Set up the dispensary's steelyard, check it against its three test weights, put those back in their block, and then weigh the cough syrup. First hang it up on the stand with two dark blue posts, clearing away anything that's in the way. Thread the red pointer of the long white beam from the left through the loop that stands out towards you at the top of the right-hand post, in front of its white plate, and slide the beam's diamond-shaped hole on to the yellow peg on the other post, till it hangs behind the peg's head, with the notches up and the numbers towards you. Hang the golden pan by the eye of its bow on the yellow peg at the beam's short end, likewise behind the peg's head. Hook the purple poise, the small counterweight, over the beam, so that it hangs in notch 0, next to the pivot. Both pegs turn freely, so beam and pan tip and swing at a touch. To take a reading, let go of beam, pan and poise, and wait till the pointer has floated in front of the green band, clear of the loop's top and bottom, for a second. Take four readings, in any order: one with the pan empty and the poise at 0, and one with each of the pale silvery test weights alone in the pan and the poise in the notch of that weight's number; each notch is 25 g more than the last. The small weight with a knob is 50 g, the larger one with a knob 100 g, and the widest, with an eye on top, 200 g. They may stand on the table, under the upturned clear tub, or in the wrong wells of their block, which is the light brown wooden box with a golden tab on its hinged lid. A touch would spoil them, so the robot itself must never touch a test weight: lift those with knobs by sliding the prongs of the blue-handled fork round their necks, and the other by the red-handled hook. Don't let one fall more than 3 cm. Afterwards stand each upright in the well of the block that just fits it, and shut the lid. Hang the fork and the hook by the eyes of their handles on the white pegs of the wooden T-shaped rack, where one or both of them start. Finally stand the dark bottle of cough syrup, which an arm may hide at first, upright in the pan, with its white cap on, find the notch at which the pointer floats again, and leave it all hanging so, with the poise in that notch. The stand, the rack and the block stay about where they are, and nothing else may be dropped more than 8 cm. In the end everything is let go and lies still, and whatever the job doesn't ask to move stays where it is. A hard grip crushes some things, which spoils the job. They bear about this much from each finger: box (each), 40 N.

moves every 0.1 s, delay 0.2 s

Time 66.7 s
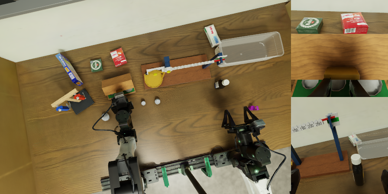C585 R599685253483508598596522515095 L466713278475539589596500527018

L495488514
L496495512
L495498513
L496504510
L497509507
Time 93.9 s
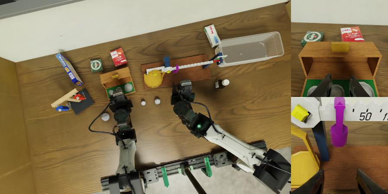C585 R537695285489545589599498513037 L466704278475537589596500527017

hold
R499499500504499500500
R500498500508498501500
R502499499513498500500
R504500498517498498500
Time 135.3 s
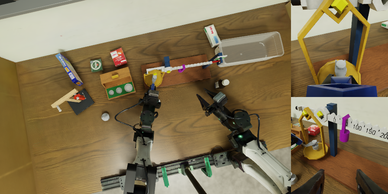C585 R560686272439522576578499563037 L509702281518525595598500482014

L500502501
L500501501
hold
hold
hold
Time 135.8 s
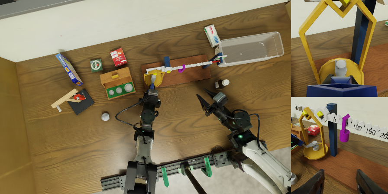C585 R560686272439522576578499563037 L508703282515526595599500484014

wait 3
L500504499
L500507499498500500490
L501506499
L501504499
L500507499498500500490
L500507499
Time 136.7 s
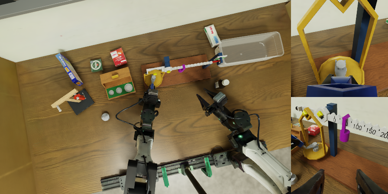C585 R560686272439522576578499563037 L508704282515527595599500484014

L500507498
L499508496498500500490
L499508496
L499506497
L499506497
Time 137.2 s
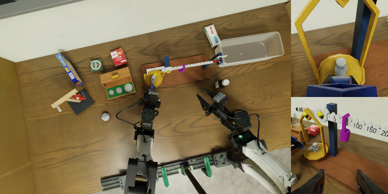C585 R560686272439522576578499563037 L508706282515529595599500484014

L500505497
L500504497
L499504497
L499504497
L499504497
L500504497
L500504497
L499504497
L499504497
L500503497
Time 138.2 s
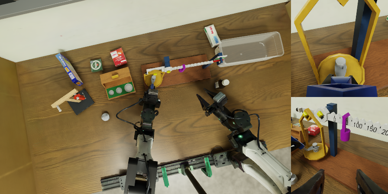C585 R560686272439522576578499563037 L508707282515529594599500484014

L500502498
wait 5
L500499499
hold
hold
L500498500
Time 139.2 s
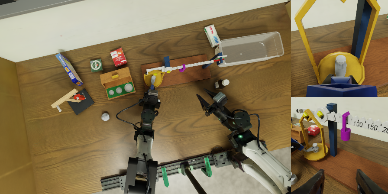C585 R560686272439522576578499563037 L508708281515530594599500484014

L500498500
L500498500
L500497500
L500497500
L500497500
L500497500
L500497500
L500497500
L500498501
L500498501
L499497496
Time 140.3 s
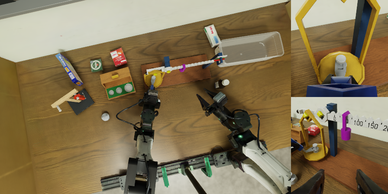C585 R560686272439522576578499563037 L508708281515530594599500484014

L499497492
L499497493
L499497494
L499497494
L499497493
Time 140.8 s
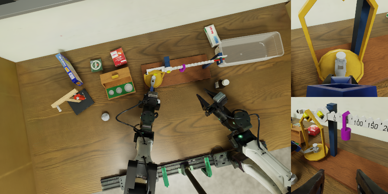C585 R560686272439522576578499563037 L508707279515531594599500484014

L499497493
L499496493
L499495494501500500490
L500494497
L500496499
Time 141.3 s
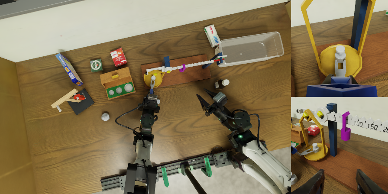C585 R560686272439522576578499563037 L507708275515532594599500484014

hold
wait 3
L499499494
L499499489
L498498487500500500490
L499496492
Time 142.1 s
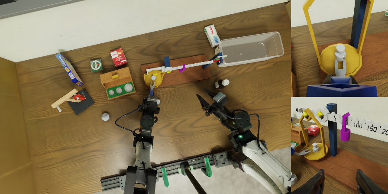C585 R560686272439522576578499563037 L507708273515532593599500484014

L499496494
L499499493
L499500492
L499498492
L499497492500500500490
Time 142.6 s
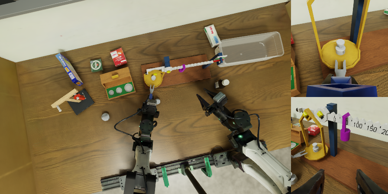C585 R560686272439522576578499563037 L506707269515532593599500484014

L500496495
L500498498
hold
L500502499
L500502499
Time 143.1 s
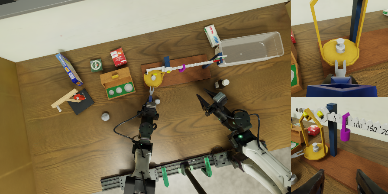C585 R560686272439522576578499563037 L506706267515532594599500484014

L500502500
hold
hold
hold
hold
hold
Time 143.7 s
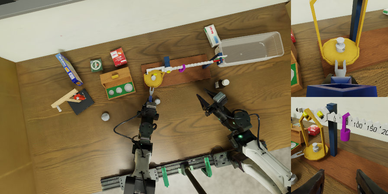C585 R560686272439522576578499563037 L506706267515532594599500484014

hold
hold
hold
hold
hold
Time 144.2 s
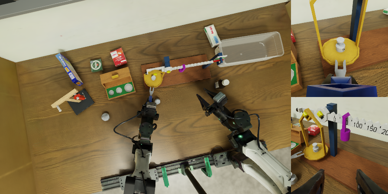C585 R560686272439522576578499563037 L506706267515532593599500484014

hold
hold
hold
L501500506502500500490
L502500510
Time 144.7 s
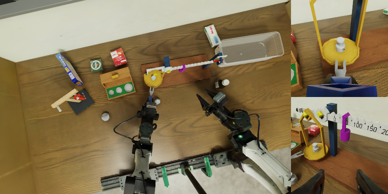C585 R560686272439522576578499563037 L506706267515532593599500484014

L502500513503500500490
L503498515503500499490
L503494517505501499490
L503494515504501499490
L503496514504500499490
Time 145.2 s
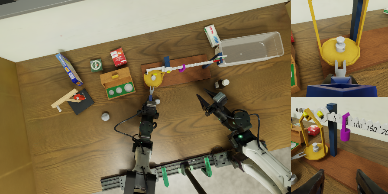C585 R560686272439522576578499563037 L506708269515531594599500484014

L503496514504500499490
L502497514504500500490
L502496511
L502495509
L502495508
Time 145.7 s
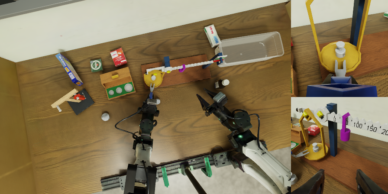C585 R560686272439522576578499563037 L507708272515529595599500484014

L502495508
L502495508
L501496506
L501498503
hold
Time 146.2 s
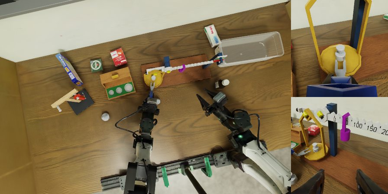C585 R560686272439522576578499563037 L507707273516527595599500484014

hold
hold
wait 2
L501500503
L501500506
L501500507
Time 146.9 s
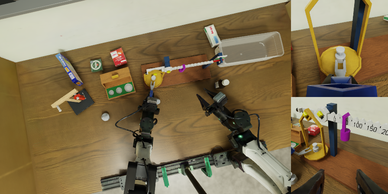C585 R560686272439522576578499563037 L507707274516526595599500484014

L502501507
L502502507500500500490
L502503507
L501503504
hold
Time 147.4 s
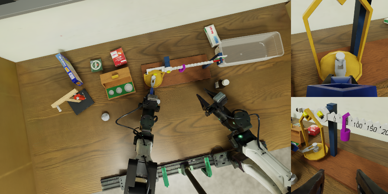C585 R560686272439522576578499563037 L508706278516525596599500484014

L500502499
L500503499
L500502499
L500502499
L500502499
L500502499
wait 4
L501501503
L501501506
L501501508
L501499510
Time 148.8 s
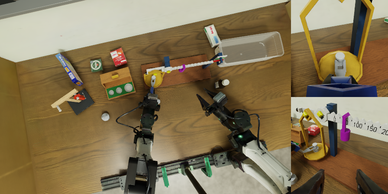C585 R560686272439522576578499563037 L508707278516526595599500484014

L501499510502500500490
L501499510
L501499507
L500497504
L500496503
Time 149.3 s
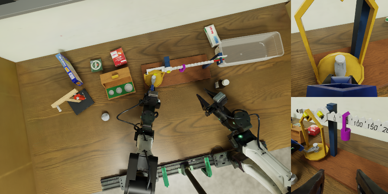C585 R560686272439522576578499563037 L509708281516526595599500484014

L500496502
L500496502
L500496502
L500497502
L500498502
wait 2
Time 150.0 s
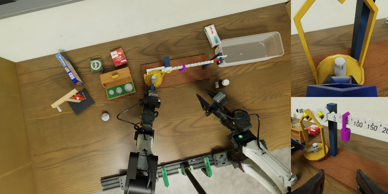C585 R560686272439522576578499563037 L509708282516525596599500484014

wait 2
L500493500501500499490
L500487501
L500481501503500499490
L500474501505500499490
L500472501507500498490
L500473501507500498490
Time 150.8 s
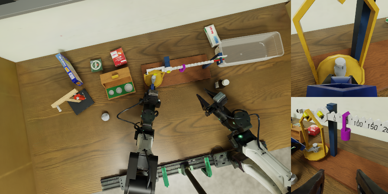C585 R560686272439522576578499563037 L509707282516525596599500484014

L500479500506500499490
L499481500505500499490
L499482500504500499490
L499483499504500499490
L499482500504500499490
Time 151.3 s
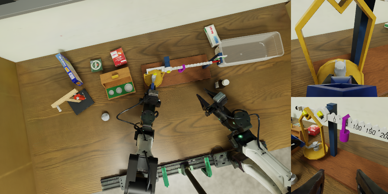C585 R560686272439522576578499563037 L509705283516522596599500484014

L499483500504500499490
L499485499504500499490
L499492499
L499498499
hold
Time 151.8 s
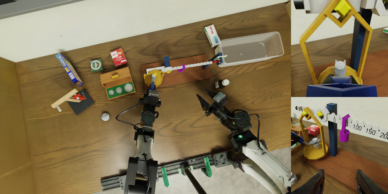C585 R560686272439522576578499563037 L509700283516518597599500484014

L501501498
L501501498
L500502498
L500502498
L500503498
L500503498
L500503498
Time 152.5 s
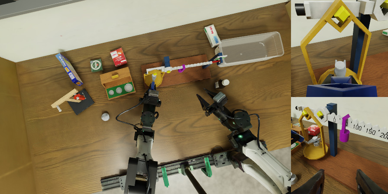C585 R560686272439522576578499563037 L509700283517517597599500483014

L500503499
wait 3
L500494499501499500490
L500487499503499499490
L498484493504499499490
L496486486504499499490
L494492478504499499490
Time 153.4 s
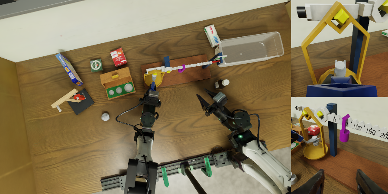C585 R560686272439522576578499563037 L509697282517515597599500483014

L494497473503499499490
L492500471502499499490
L491501471502498499490
L486500474501497499490
L481502476500495499490
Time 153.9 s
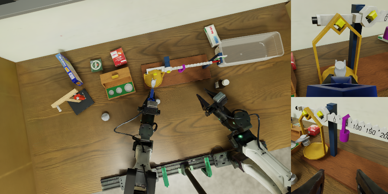C585 R560686272439522576578499563037 L507694270517509598599500483014

L469502482498491499490
L461503487497489499490
L469503493497491499490
L468505495496490499490
L464507495494489499490
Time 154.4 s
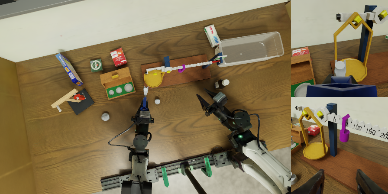C585 R560686272439522576578499563037 L496694263507509599600500493014

L463506495494489499490
L461504495495488499490
L460504495495488499490
L463505496495489499490
L462503497496488499490
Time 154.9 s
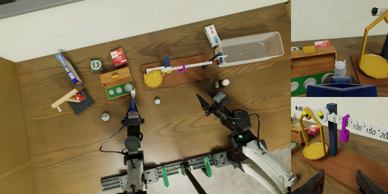C585 R560686272439522576578499563037 L481696260492517598600499508014

L460501498496488499490
L462499499497489499490
L461495504498489500490
L461492509499489500490
L471491510500492501490
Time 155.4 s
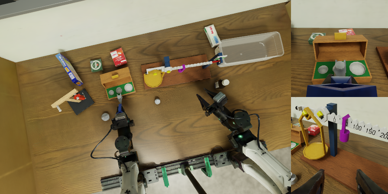C585 R560686272439522576578499563037 L467700256477527594597499524014

L478498517500495501490
L483506522499497501490
L484509523
L487509518
L489509515
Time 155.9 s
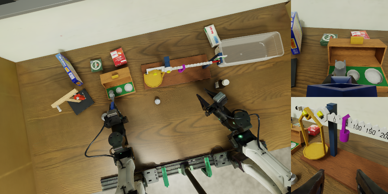C585 R560686272439522576578499563037 L460701261472527592596499529014

L490511513
L491510511
L491508510
L492507509
L492508509
